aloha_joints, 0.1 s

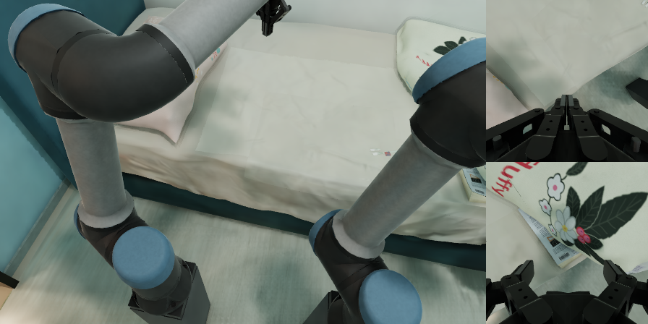R joints -236 -77 101 -126 -85 -23, 466 -657 209, 17 -12 -98, -53 -85 1, 85. L joints -209 -77 65 -77 -90 8, 567 82 433, -1 0 -100, -61 -79 0, 1. Camera -194 1 864, 59 11 -80, 19 -98 0
[-3.650, -1.345, 1.133, -1.350, -1.571, 0.139, 0.01, -4.110, -1.337, 1.770, -2.198, -1.488, -0.399, 1.00]

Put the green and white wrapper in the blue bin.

[-3.760, -1.145, 1.016, -1.440, -1.566, 0.165, 0.00, -4.110, -1.337, 1.770, -2.198, -1.488, -0.399, 1.00]
